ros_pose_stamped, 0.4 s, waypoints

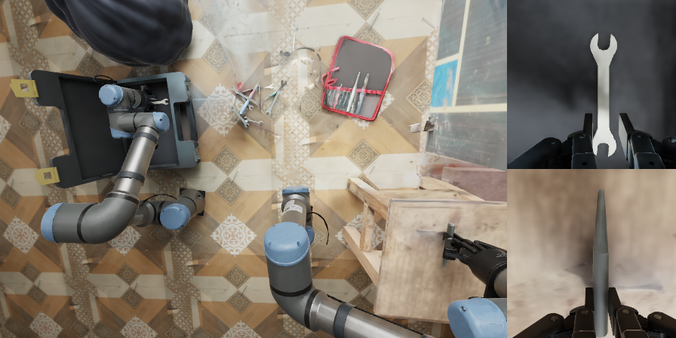R 219 -611 550, 0 0 -100, -11 99 0, 14. L 496 474 43, 0 0 -100, 98 19 0, 25. Camera 470 -143 1175, -21 9 -97, 10 -99 -12
right_pose: {position: {x: 0.2186, y: -0.6114, z: 0.5499}, orientation: {x: 0.053, y: -0.999, z: -0.002, w: 0.000}}
right_gripper: {position: 0.0142}
left_pose: {position: {x: 0.4964, y: 0.4745, z: 0.0433}, orientation: {x: 0.635, y: 0.772, z: -0.002, w: 0.001}}
left_gripper: {position: 0.0253}

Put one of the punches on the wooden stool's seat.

right_pose: {position: {x: 0.2189, y: -0.6115, z: 0.5401}, orientation: {x: 0.053, y: -0.999, z: -0.001, w: 0.000}}
right_gripper: {position: 0.0000}
left_pose: {position: {x: 0.4965, y: 0.4743, z: 0.0430}, orientation: {x: 0.635, y: 0.772, z: -0.002, w: 0.001}}
left_gripper: {position: 0.0251}
